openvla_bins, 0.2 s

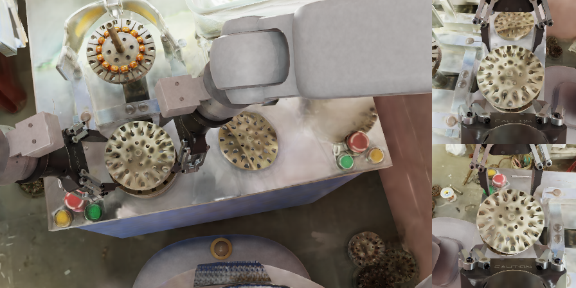R -83 6 762, -42 34 84, -28 -93 23, 80. L -174 32 755, 42 8 91, 31 92 -22, 80. Camera 836, 0 -24 -97

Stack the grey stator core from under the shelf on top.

127 129 131 129 128 128 192 127 129 131 128 128 128 191
